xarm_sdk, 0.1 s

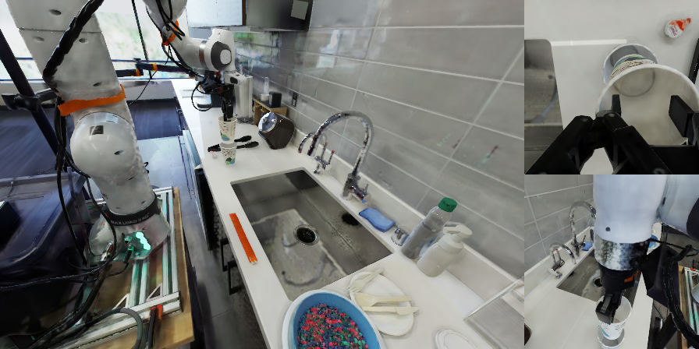R 360 379 414, 0 0 -100, 0 100 0, 51. Camera 159 -518 746, 33 75 -57, 93 -37 5
arm.set_servo_cartesian([359.9, 378.7, 413.5, 179.7, -0.1, 179.7])
arm.set_gripper_position(493)

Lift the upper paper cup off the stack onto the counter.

arm.set_servo_cartesian([359.1, 379.1, 414.4, 179.7, -0.2, 179.9])
arm.set_gripper_position(500)
